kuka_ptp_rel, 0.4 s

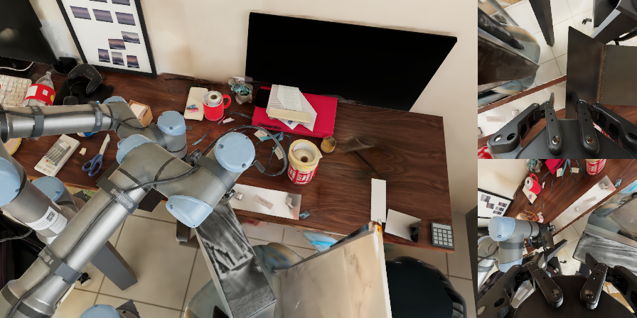R joints -68 -79 -93 -93 112 9, 407 -89 410, -8 37 -93, 22 -90 -37, 87. L joints -87 -86 -127 -63 87 156, 386 104 115, -10 -6 -99, -46 89 -1, 40. Camera 235 -535 1326, 27 43 -86, 86 -52 0

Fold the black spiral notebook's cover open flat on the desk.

R: PTP_REL {A1 0.00, A2 -0.09, A3 0.00, A4 -0.10, A5 0.00, A6 0.00}
R: GRIP(87.4)
L: PTP_REL {A1 -3.78, A2 -6.42, A3 -3.80, A4 11.93, A5 0.59, A6 -3.85}
L: GRIP(39.5)
